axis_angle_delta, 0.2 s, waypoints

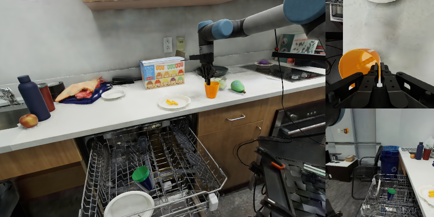R 584 -424 77, -12 11 -99, 73 -66 -16, 4. Camera 444 457 366, 39 -80 -45, -91 -41 -7

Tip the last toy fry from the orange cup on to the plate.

position: 0.0 0.0 1.3; rotation: -0.76 -0.60 0.25 0.3; gripper: 0.0
